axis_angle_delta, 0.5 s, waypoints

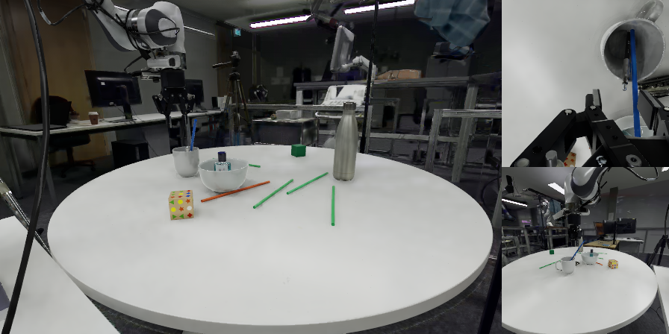R 588 168 193, -1 1 -100, 95 -30 -1, 44. Camera 63 -576 289, 74 61 -27, 63 -77 -2

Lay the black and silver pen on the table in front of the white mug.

position: 0.8 0.0 0.1; rotation: -0.48 -0.33 -0.81 1.0; gripper: 4.4
